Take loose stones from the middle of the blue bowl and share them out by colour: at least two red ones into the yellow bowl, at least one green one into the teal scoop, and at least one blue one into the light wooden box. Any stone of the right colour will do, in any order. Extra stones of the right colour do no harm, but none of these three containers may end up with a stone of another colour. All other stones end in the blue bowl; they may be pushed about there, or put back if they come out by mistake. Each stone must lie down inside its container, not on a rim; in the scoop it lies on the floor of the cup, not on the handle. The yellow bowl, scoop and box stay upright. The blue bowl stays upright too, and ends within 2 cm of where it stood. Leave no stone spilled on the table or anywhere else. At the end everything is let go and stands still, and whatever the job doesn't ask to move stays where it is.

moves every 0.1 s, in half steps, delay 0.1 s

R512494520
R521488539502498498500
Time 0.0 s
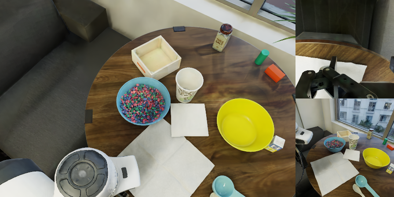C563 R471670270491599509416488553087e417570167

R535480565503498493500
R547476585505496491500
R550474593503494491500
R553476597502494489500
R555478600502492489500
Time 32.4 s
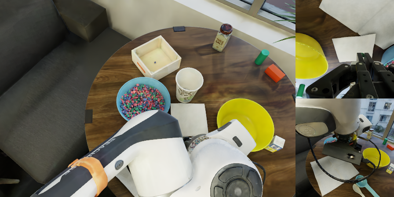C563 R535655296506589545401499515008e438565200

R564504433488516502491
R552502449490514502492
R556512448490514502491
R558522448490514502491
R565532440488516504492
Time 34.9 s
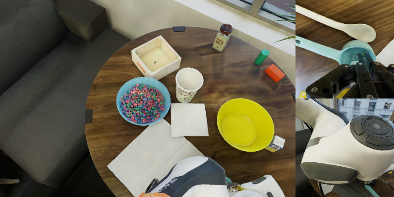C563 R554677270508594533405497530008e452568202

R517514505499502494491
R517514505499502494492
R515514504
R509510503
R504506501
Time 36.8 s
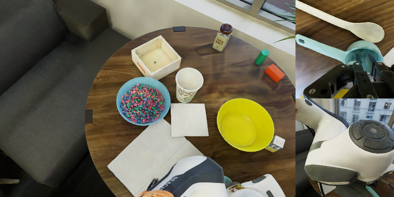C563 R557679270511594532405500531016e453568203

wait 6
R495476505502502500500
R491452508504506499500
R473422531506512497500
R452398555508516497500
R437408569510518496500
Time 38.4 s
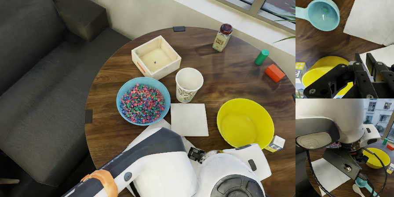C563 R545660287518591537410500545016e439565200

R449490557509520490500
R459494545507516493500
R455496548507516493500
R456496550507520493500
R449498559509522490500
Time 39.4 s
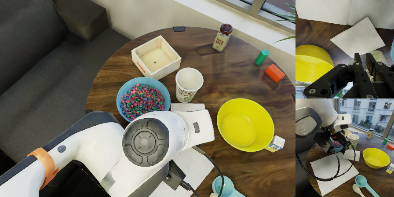C563 R527657309532586539422501562016e433565202

R462512549509516494500
R464514553509516494500
R460520562509518494500
R468520552510514496500
R467524558510512498500
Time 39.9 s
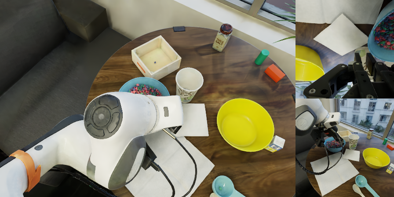C563 R517658319540584538429502570016e431566205

R468524564510512498500
R465526571510514498500
R474520565510510500500
R481522558509508505500
R490524548507506505500
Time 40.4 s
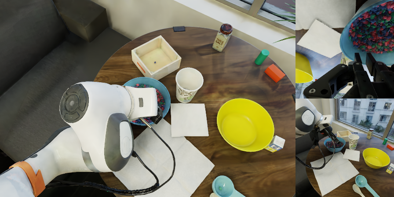C563 R509663328546580538434502575016e435566208

R491524544503504506500
R492524540
R494520536
R497514529501502504500
R498514525
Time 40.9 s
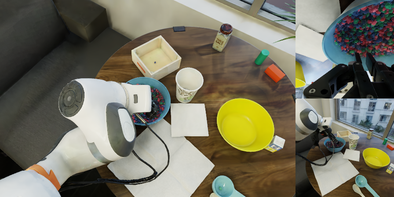C563 R506667333546580538436500577016e443568210

R497514521
R497516519
R497518517
R499518516
R501514516
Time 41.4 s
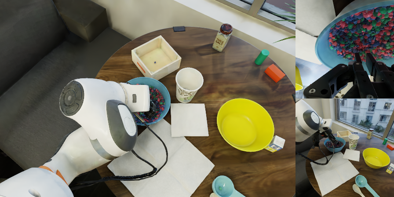C563 R505670335546580538436500577016e447568211

R502508514
R504504512
R504502512
R506500509
R504500510
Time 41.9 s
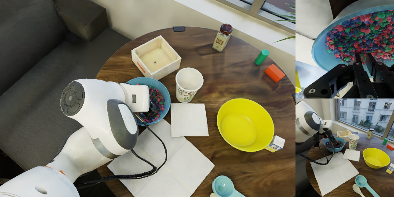C563 R505671335546580538436500577016e448569212

R504500510
R503502508
R501502504
hold
hold
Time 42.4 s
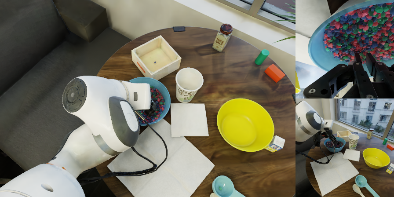C563 R505671337545581538437499577016e450569212

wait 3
R502502498
R502508498
R501512496
R499516496498502502500
R497518496
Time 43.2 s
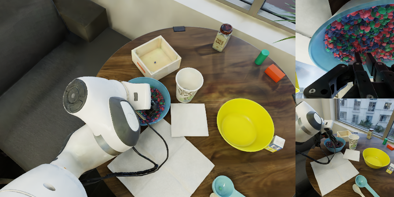C563 R506672337546580538436500577016e451570212

R496518499
R496516499
R496516499499502504500
R496514499
R496512501
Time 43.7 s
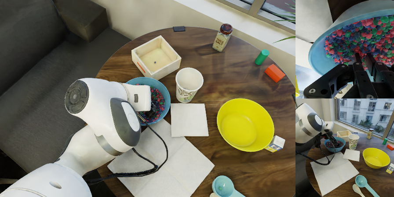C563 R505675336545581537436501577016e452570213

R496510501
R496510501
R498508502
R498506502
R498506500
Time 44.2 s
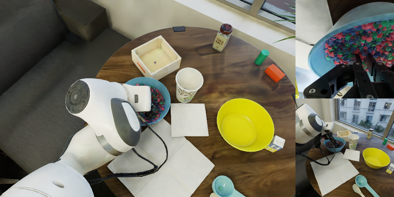C563 R505675336545582536436501577016e453570213

R496506501
R496506501
R496506501
R496506501
R496506501
R496506501
R496506501
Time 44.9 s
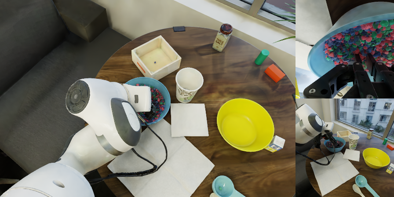C563 R505676336545582536437500577016e453570213

R496506501
R496506501
R496506501
R496506501498498502484
R496506501498498502484
R496506501498498502486
R496506499498498500491
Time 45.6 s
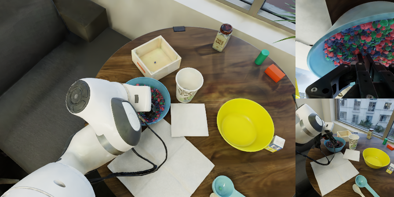C563 R505676336545582536437500577009e453571213

R496504499498498500491
R496504499498498500491
R496504499
R496504499
R496504499
R496504499
R498496500500498500491
R500488500
R500476502504498497491
R503462504506498497491
R503452506507498495491
R503442506509498494491
R507444503507498493491
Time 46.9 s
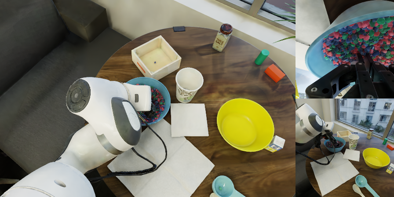C563 R505675337544582537437498578009e453570213

R508448499505498491491
R510454496505498491491
R508460497505498493491
R508464497503498493491
R508464497503498493491
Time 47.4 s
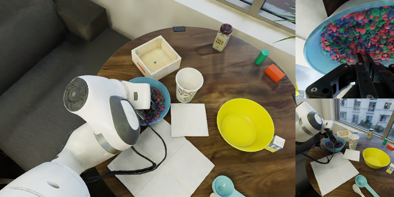C563 R505672338544581538437498577009e451570213

R509468494503500493491
R509474492
R507486491
R501500492
R497508492
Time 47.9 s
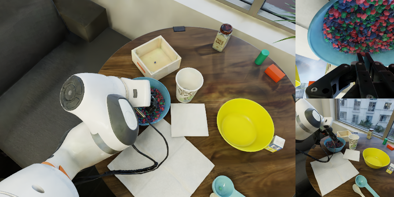C563 R506667338547579540437499577009e448569212

R495510497
R498506500
hold
R499500504
R499500504
